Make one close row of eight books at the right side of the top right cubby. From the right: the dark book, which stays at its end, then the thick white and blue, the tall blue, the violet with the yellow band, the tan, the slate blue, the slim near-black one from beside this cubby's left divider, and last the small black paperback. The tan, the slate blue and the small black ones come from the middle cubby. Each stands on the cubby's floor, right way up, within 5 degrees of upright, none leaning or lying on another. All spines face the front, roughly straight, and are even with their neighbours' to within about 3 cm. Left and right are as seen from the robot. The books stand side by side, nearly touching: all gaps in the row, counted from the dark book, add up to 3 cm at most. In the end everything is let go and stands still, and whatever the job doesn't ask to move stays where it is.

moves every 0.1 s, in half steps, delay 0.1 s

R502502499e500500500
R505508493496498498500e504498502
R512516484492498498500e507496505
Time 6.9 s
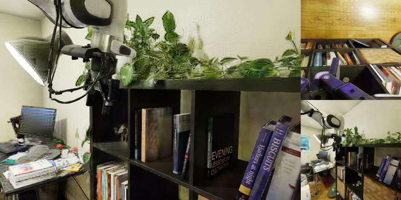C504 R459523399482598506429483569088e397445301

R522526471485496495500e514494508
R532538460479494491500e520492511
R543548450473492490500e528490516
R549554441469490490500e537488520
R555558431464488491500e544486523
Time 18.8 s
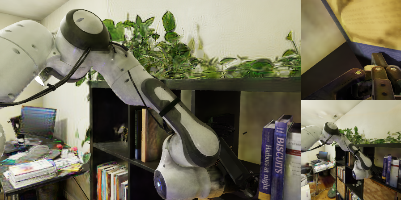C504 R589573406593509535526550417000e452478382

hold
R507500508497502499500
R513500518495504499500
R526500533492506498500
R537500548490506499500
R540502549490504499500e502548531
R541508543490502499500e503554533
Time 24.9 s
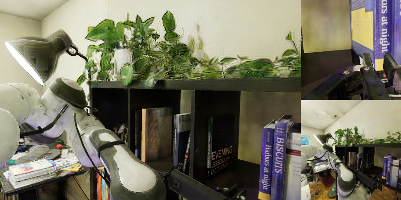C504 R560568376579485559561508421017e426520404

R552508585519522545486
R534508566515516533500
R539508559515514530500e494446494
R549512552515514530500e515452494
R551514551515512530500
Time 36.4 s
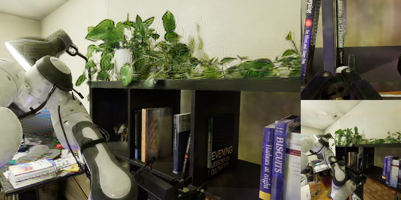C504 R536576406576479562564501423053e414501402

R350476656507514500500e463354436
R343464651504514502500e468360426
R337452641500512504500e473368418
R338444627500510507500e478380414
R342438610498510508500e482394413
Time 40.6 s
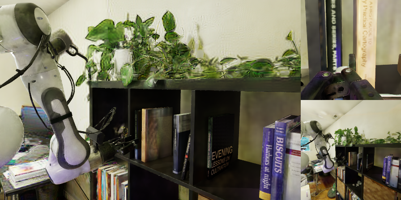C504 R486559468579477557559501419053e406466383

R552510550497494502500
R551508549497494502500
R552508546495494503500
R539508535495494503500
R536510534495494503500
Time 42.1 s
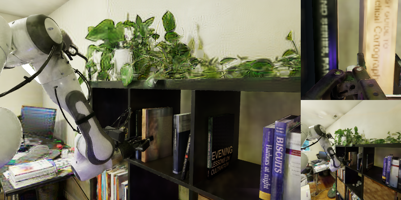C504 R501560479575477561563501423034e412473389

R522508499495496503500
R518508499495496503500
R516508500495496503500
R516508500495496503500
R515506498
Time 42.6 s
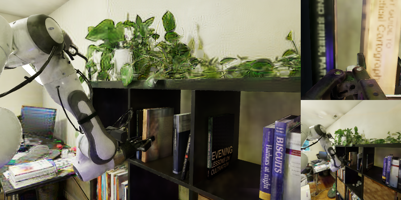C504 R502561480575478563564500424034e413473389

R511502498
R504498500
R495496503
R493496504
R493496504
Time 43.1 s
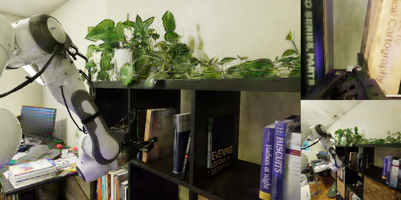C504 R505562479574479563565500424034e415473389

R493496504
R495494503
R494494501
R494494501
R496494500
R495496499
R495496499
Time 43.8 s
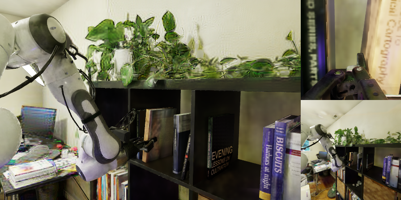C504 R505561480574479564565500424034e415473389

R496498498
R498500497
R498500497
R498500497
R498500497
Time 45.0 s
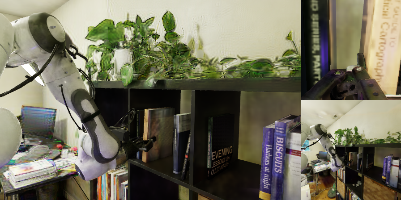C504 R504561480574480564565500424034e415472388

R502500499502500499465
R502500499502500499466
R503500498502502499471
R503500498502502499471
R503500498502502499471
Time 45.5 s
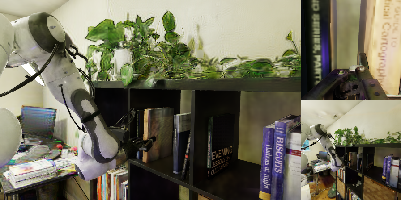C504 R504561480574480564565500424029e415472388

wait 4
R500488496504502495490
R497476490508500493490
R492458486510500490490
R488440486514500485490
R485430490516500484490
R483426494517500485490
R486436499515500489490
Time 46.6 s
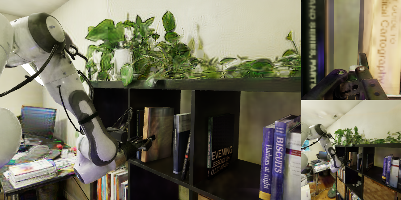C504 R503558477573474563565498424029e414472388

R491446501512500493490
R494452501509500495490
R497454502509500495490
R499454503509500495490
R499454503509500495490
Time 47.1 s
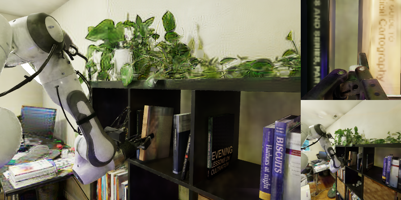C504 R502556476573471562565498424029e413472388

R498458501508500498490
R498468501506500499490
R497482499
R499494498
hold
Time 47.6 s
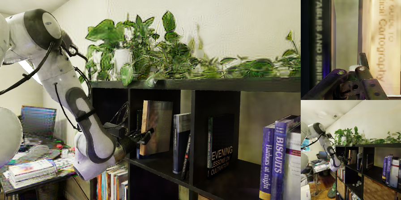C504 R501550477572467561565500424029e413470387

R500506500
R501504502
R501502502
R500502504
R500502504
R500502504
R500502504
R500502504
R500502504
R487502489
R473500474502498499490
R454498453502498496490
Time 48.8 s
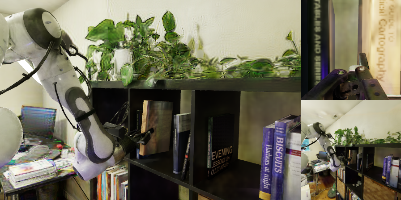C504 R501550476572467561565500424029e412470386

R439498434
R430496423503500498490
R426492416503504498490
R427488410503506498490
R429486409502508499490
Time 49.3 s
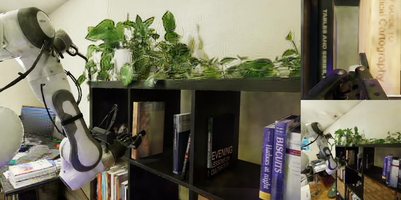C504 R491551466570462560565499424029e408469385

R447488429
R453488428503506501490
R455488422503508501490
R450488414504510500490
R456492428503508501490
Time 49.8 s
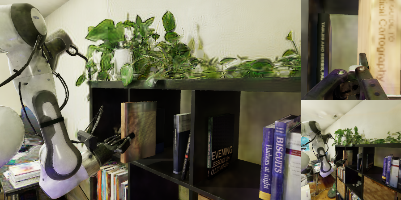C504 R481551453572460557562499421029e403466382

R466492422
R482490413502504499490
R494488397
R499488415
R512490417503502501490
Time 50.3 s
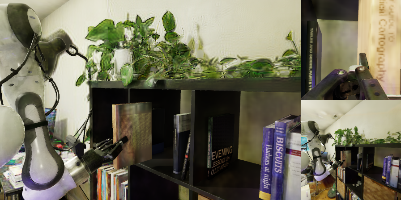C504 R476551440573457554559499419029e400466381

R524490419503500501490
R537488409
R536490423503500501490
R548492424503498501490
R555494427500496500490
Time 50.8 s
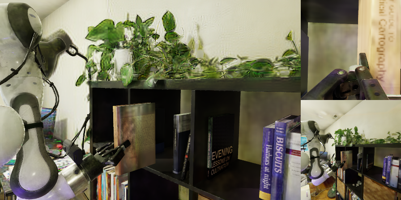C504 R480551426572456554560500420029e401466381

R562498424500494500490
R553502439497492499490
R554506438497492499490
R556510437496490498490
R561510430496490498490
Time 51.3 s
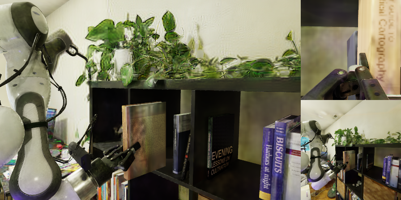C504 R490549414572455554561501420029e405467383

R552512442496490498490
R554512438497490499490e517554546
R558512436497490499490e518560547
R565512430497490499490
R554512441495492499490
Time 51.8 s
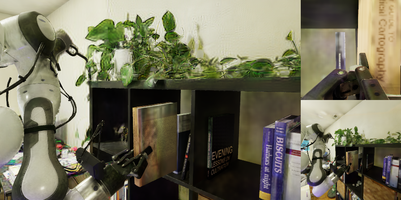C504 R499549404569454556564502423029e408473388

R561514437495492499490
R565512432496492500490
R572510426496492500490
R565510437496494500490
R569512435496496500490
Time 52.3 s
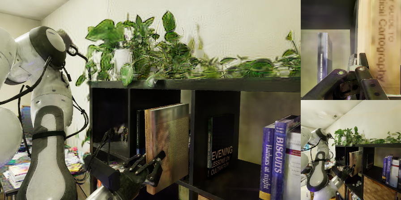C504 R509549393566453559567501426029e414483395

R573514434497496502490e552582534
R581512428497494502490e560590532
R569512439497496502490
R573512434494496501490
R578514431495496503490
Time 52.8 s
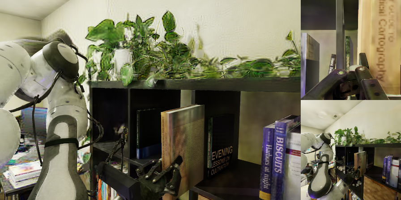C504 R519549384564453561569501428029e423493400

R586512425495496503490
R574510432
R582510434
R588512437496498505490
R598510438496498505490
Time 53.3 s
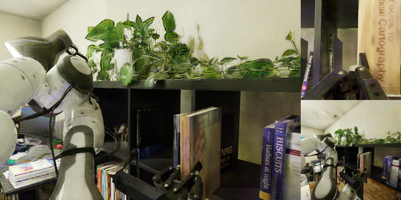C504 R530550376562454563571499429029e434504401

R583508445496500505490
R588510465495502507490
R592514483495506507490
R602514501494508510490
R586512496495508507490
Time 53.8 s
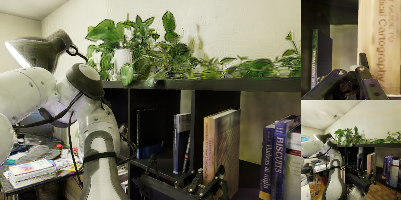C504 R544551373561455565572499431029e441510400

R586512505493510508490e499524503
R587516510491512508490e494526506
R592522518489514509490
R588524520490510506490
R581524516489510504490
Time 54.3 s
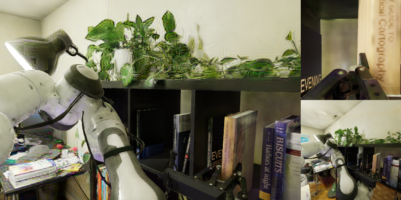C504 R557552380564457563571502430029e441511400

R572524504490508503490e508542502
R567524491490510503490e508546502
R558522485491508505490
R552520479491508505490
R546516476493508504490
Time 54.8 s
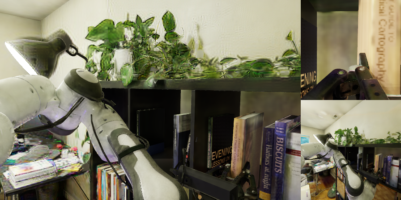C504 R565554387564458564571501430029e441515401

R544514472495510503490
R545514469495510503490
R546514468495510503490e514528496
R545514467495510503490e512528497
R540512465495510503490
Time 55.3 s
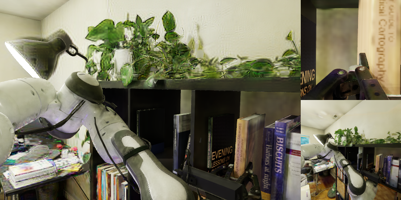C504 R568555389564458565571500430029e442517401

R534512464495510503490
R530510460496510505490
R529508458496512505490
R527506459498512504490
R527506459498510504490
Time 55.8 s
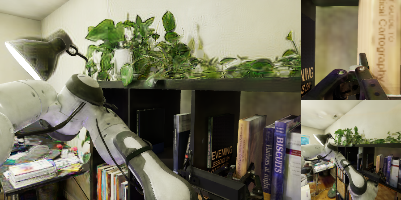C504 R570556390564459565571500430029e442519401

R521504465497508502490
R514504473
R508504486
R506504490
R506504490
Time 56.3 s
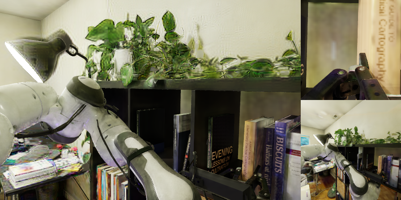C504 R572556386566461564569498428029e443520400

R506502490
R506500490
R506500490
R506500490
R506500490
R504500491
R504500491
R504500491
R504500491
R503510489
R503522489500504504490
R503532489499504505490
R502540487499504505490
R502536487499504505490
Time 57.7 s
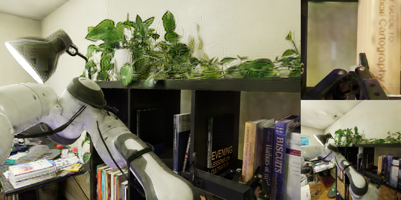C504 R572557386566461564569499428029e443521400

R503530489
R502522492498502504522
R502522492498502504522
R502522492498502504522
R501524497498500504516
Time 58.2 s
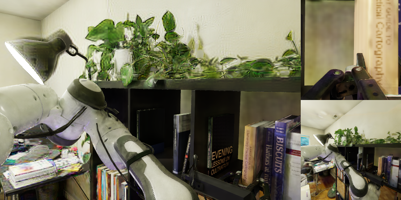C504 R573558384568461562568500426042e443522400

R493524511495498503500
R492526514495498503500
R492524514495498503500
R492524514495498503500
R492520514494498501500
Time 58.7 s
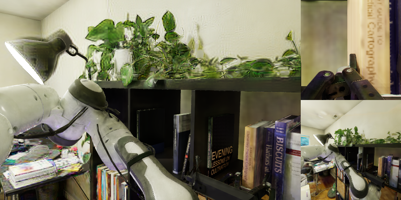C504 R574559383569461561567502426052e444522400

R492512514493496500500
R495506515493496500500
R494500513495496499500
R480500498494496501500
R468500484493496504500
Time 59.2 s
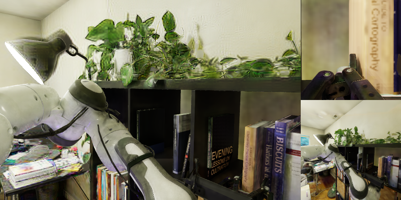C504 R573562383569464562567501426052e444522400

R446504462491494508500
R427506445490494510500
R423506447490494510500
R425506454493494511500
R431506464493492511500
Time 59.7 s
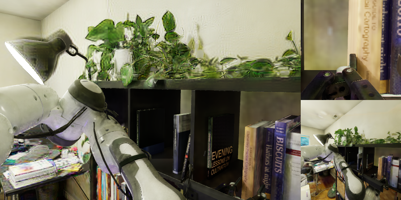C504 R567564376570469565568499426051e443522400

R447512480496492509500
R462518490498494508500
R474524499499494505500
R480524505500494504500
R483516503501494502460
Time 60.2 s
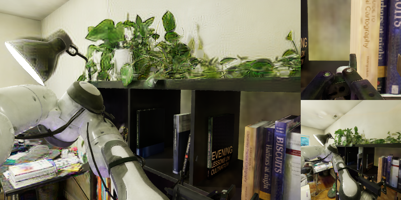C504 R561567372570474566568499427051e441524401

R488506503501496502460
R491500501503496501460
R491496501503496501465
R491496501503496501481
R491496501503496501488
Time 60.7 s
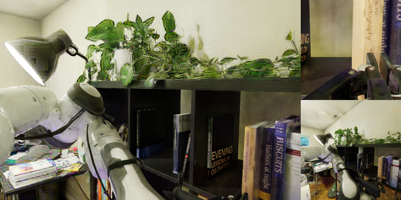C504 R560569373570475567569499428006e441525401

R493496500
R495496499
R495496499
R496496498
R496494498
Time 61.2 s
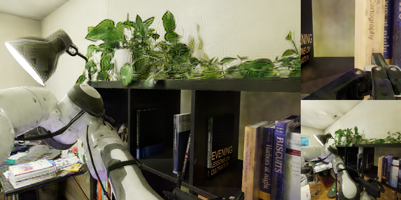C504 R559569373569475568570500429000e441525401

R497496499
R498496501
R510502513
R520508523
R533510534
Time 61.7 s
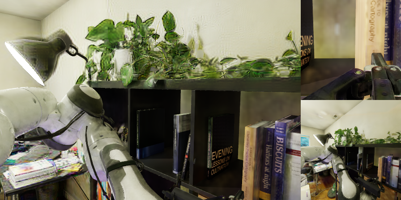C504 R559569373568474568571500429000e441526401

R547514542
R556512544
R558508545
R560506544494504497500
R561508545492504498500
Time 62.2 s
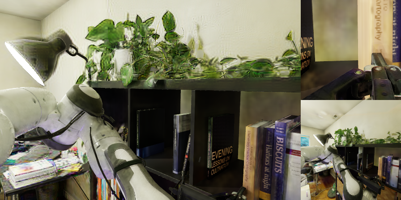C504 R564570379568472567571503429000e441526401

R564508551492502498500
R565510552491502501500
R562510552491500501500
R560512548491500501500
R549512536491500501500
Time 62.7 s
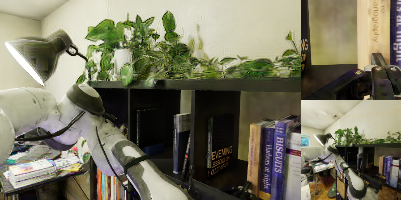C504 R571569386569471567570503429000e441526401

R539514524491502501500
R519508501488502500500
R503504485488502500500
R478498466489502502500
R456490452489502502500
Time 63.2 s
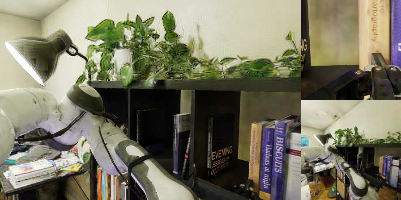C504 R572569388569471567570503429000e441526401

R439484447489500502500
R430486455493500504540e467484510
R430488467494500506540
R436492477496500505540
R443490482498502504540
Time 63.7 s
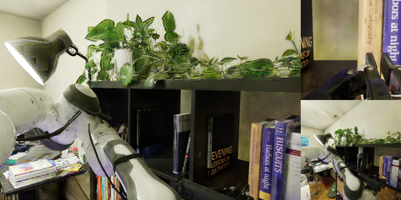C504 R562567379569475568571500429020e437526402

R454490485499502503533
R467492487501502502520
R472492488503504501508
R478492490
R478492490
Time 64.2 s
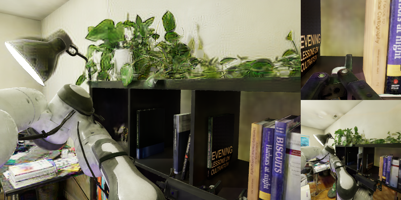C504 R555567377568478570571498430060e432526403

R479492491504504502500
R479490491
R481490490
R484490493504504502500
R490492494505504501500
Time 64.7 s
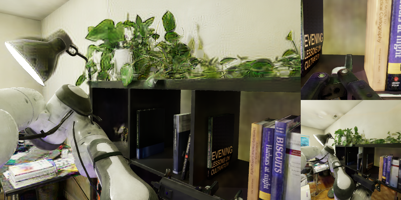C504 R552567376568479570571498430060e431526404

R494492497505504501500
R496494498505504501500
R497494499505504501500
R497494499505504501500
R497492499505504501500
R499492498505504501500
R500492500
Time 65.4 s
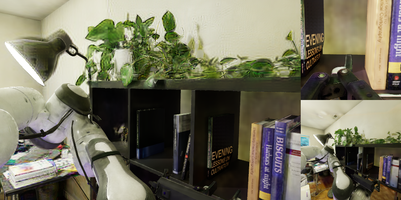C504 R551566376569479570571499430060e430525404

R502496499
hold
R504506500
R504508500
R504508500
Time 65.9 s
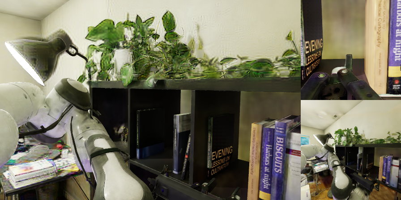C504 R551565376570477568570501429060e430521404

R503506501
R504504502
R502502503
R502500503
R502500503
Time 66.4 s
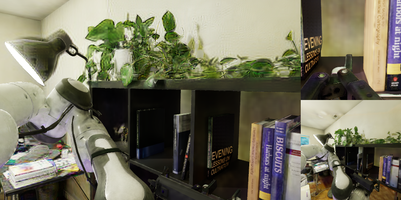C504 R551566375570478568570500429060e431521404

R501500506e498496501
R496502516501502497500e496476500
R487502533502506496500e488446500
R475500552503510498500e481406495
R460498574506514499500e472364488
R445492592506516503500e465330476
R426488608506516506500e459304457
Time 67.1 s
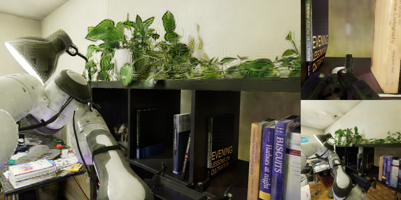C504 R548567384570476567569498428060e430512403

R406482617505514509500e457290437
R390474622503512510500e460288415
R380466623502508511500e467294395
R375458619500504512500e474310379
R374452610497498511500e483330371
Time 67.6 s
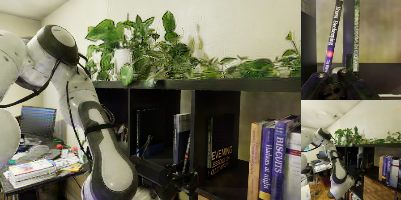C504 R532563410572475565567499426060e424481393

R378452596497496511500e489356370
R390456578496494509500e495384380
R408466556495496507500e499414399
R432480535495498507500e499442427
R459498512495498507500e498468457
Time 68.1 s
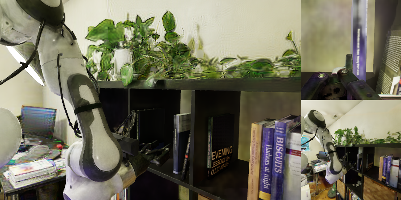C504 R513552429569475568570499428060e422458374

R475512501495500507500
R485522497494500506500
R489526497494500506500
R490524499494500506500
R490524499494500506500
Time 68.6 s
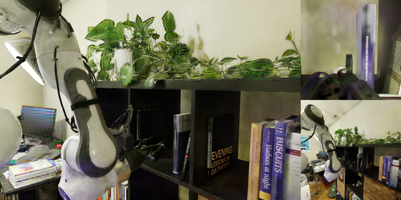C504 R510550430569476568570500428060e422454368

R490520499496500505500
R493514500
R497508499
R502504499
R503502498
